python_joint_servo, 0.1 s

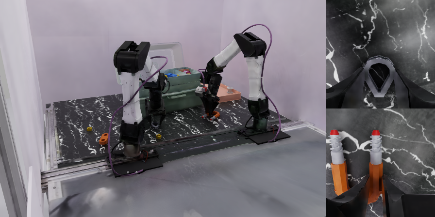R joints 14 102 60 -56 -29 -108, 257 -187 17, -24 44 -87, 87 49 1, 17. L joints -41 89 44 -18 -12 -22, 249 115 19, 47 -14 -87, -29 -96 0, 42. Camera -919 553 583, 86 -35 -37, -38 -93 0
right.servo_j([0.242, 1.786, 1.054, -0.977, -0.514, -1.882])
right.gripper.move(0.017)
left.servo_j([-0.720, 1.545, 0.764, -0.312, -0.203, -0.386])
left.gripper.move(0.042)

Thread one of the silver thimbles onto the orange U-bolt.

right.servo_j([0.245, 1.775, 1.060, -0.994, -0.509, -1.875])
right.gripper.move(0.000)
left.servo_j([-0.723, 1.535, 0.770, -0.325, -0.204, -0.389])
left.gripper.move(0.000)
